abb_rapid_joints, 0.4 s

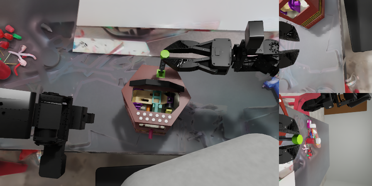R joints -92 -57 126 -101 -74 -30 30, 445 -34 335, 17 97 -17, 99 -17 0, 24. L joints -107 74 -122 -136 -37 -28 -63, 310 214 224, 20 -5 -98, 17 99 -1, 18. Camera 151 56 914, 31 -2 -95, -5 -100 0
T_ROB_R: MoveAbsJ [-92.1,-57.4,126.5,-100.7,-73.5,-30.2,30.3], vmax, fine, tool0;
T_ROB_R: g_MoveTo 23.6;
T_ROB_L: MoveAbsJ [-107.1,73.7,-122.4,-136.2,-37.3,-28.3,-62.9], vmax, fine, tool0;
T_ROB_L: g_MoveTo 18.0;

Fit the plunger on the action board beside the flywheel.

T_ROB_R: MoveAbsJ [-90.7,-56.3,126.7,-99.2,-73.2,-31.5,30.2], vmax, fine, tool0;
T_ROB_R: g_MoveTo 0.0;
T_ROB_L: g_MoveTo 17.8;
